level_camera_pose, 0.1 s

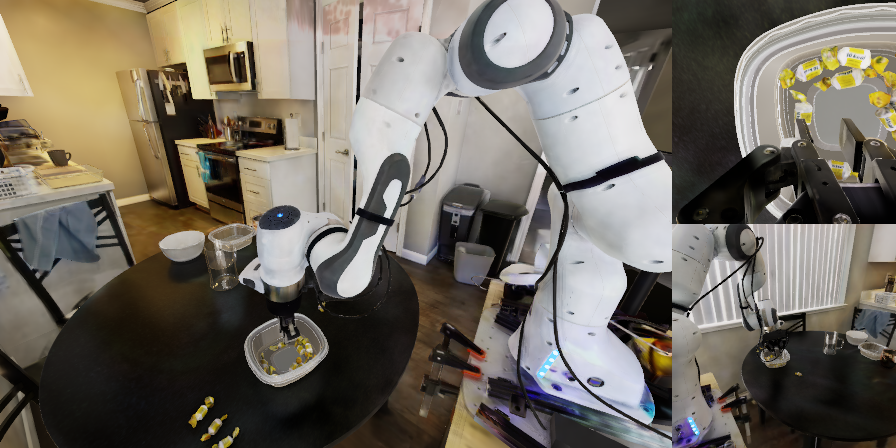R -121 513 493, -9 98 19, 43 20 -88, 28. Camera 578, 0 41 91, 100 0 0
R470628373491598519543520412028

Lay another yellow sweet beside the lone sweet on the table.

R468629375490597521544523413028
